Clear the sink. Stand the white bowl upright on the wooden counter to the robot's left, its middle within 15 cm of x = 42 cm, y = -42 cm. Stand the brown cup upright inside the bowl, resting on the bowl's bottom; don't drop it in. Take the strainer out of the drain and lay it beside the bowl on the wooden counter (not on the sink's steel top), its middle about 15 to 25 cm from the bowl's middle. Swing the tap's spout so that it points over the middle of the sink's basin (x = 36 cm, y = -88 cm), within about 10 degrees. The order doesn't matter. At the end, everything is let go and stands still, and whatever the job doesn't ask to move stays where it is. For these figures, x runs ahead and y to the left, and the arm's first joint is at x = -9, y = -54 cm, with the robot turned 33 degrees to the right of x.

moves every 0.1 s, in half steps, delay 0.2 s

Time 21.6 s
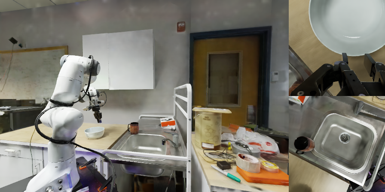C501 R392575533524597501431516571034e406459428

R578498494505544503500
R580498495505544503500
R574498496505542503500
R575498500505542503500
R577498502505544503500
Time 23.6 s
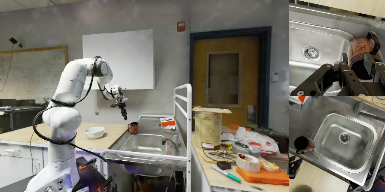C501 R456569536528596494503506600034e418461430

R545520505492506503500
R535520504492504503500
R529520505492504503500
R525518504492504503500
R525518502492502503500
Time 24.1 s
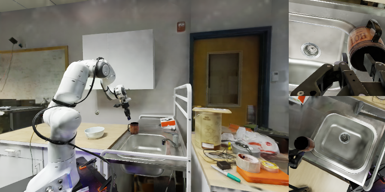C501 R464569536528596493506505600034e421463431

R525518502492502503500
R527518502492502503500
R522520500492502503500
R516520499492502503500
R512520500490502504500
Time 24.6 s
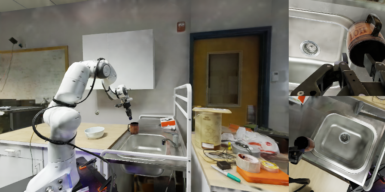C501 R468569537528596493507505600034e422464432

R508520499492502503500
R506520499492502503500
R506520499492502503500
R506518501492502503500
R505512503
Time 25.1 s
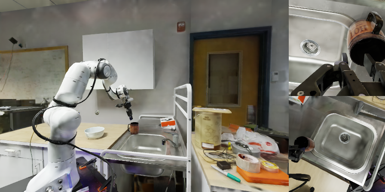C501 R469569537528596492507506600034e423465433

R501506504
hold
R496496501
R496494499
R497496496
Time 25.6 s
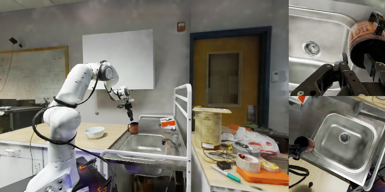C501 R470572537526596489508509599034e425467435

R499498496
R499498496
R499498494
R499498494
R499498494
R499498494
R499498496
R499498496
R499498496
R499498496
R499500496
R499500496
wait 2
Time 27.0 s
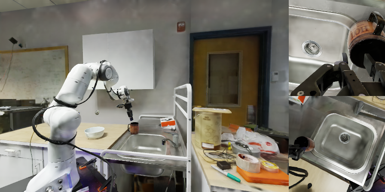C501 R470571537526596489508509599034e424467435

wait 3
R508514499
R516528497
R522544496
R524554500
R525556506
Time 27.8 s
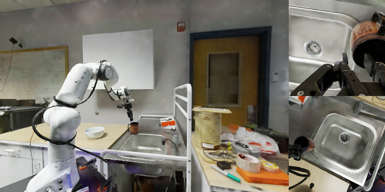C501 R470572535526596488508510599034e425467435

R518548513
R517542516
R513538518
R513536518
R511536516
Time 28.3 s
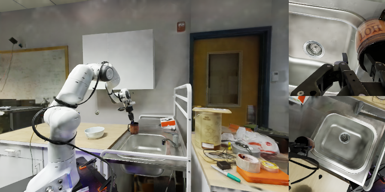C501 R473579533526596487508511599034e426468435

R511536516
R509530517
R509528517
R511526516
R509524517
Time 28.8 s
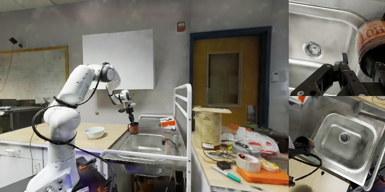C501 R474582533526596487507511599034e427469436

R509524517
R507522519506502499492
R507520519506502499492
R507518517506502499494
R506518515
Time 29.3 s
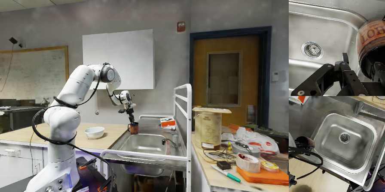C501 R475584533526596488507511599029e428469437

R506516515
R506516513
R504510512
R502504510
R501498508
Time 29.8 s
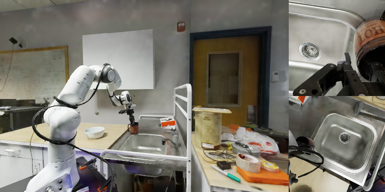C501 R475586534526596489508509599026e428470437

R501494506
R501494506500500500473
R501496504500500500473
R500498502498500500475
R500500500498500500485
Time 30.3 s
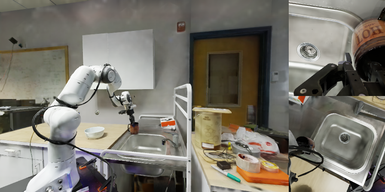C501 R476586535526596490508508599019e429471438

R500502498498500500492
R500502498498500500492
R500502498498500500492
R499502496
R499502496
R499502496
R499502496
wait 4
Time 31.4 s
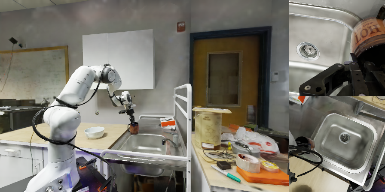C501 R476585536527596490508508599007e428471438

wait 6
R500478498
R500454498
R477418496
R453382495
R426376492506498501492
R407380487508498501492
R399398476508498501492
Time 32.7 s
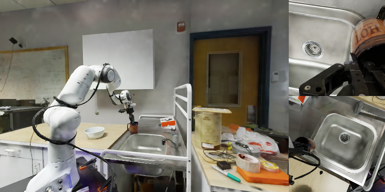C501 R475583534527595486509512599007e428470437

R416424471506498501492
R417438465506500499492
R417444465508502499492
R407444462508504501492
R420446468508504501492
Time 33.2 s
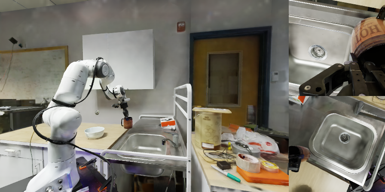C501 R459570532527595487506512599007e419462431

R418448467508504499492
R413450465510504498492
R405454463510504498492
R420458466510504498492
R417460465508504499492
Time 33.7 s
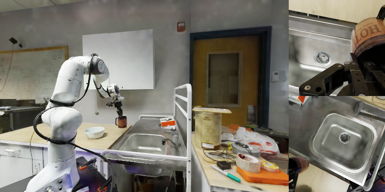C501 R445566528526595486506513599007e413458426

R415462465508504499492
R407464462508504501492
R420466468510504498492
R418466467510504498492
R417468465510506498492
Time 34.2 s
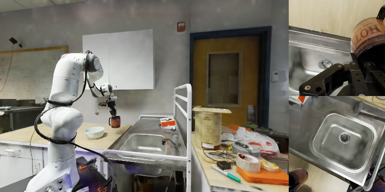C501 R429565523526595486505513599007e408456421

R409468464510506500492
R424468470510504498492
R422468468510504498492
R420470466508504499492
R409470464508506501492
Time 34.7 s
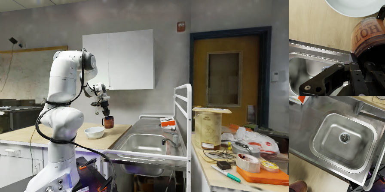C501 R414565519527595486505513599007e403454417

R424470470508506501492
R422472470510504498492
R422474470510504498492
R414478467510504498492
R428476471510506500492
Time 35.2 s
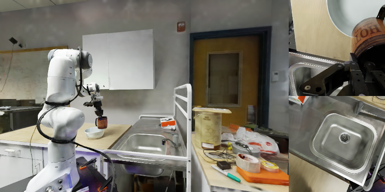C501 R400564515527595486505513599007e399453415

R439500475510506500492
R452524477508506501492
R465528483508506501492
R475544496511504502492
R483550509512502502492
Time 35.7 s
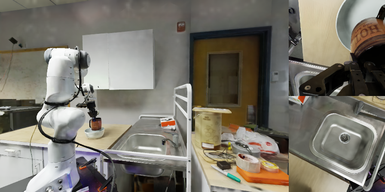C501 R388567509528595485506514599007e397453414

R490550516512502502492
R495534517512502500492
R495526519514502500492
R495520521514502500492
R497516521514500500492
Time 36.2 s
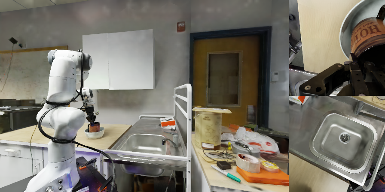C501 R386577507527595484507515599007e398454417

R497514519514500500492
R497512519514500500492
R497508519514502500492
R497508519514502500492
R497514517512502502492
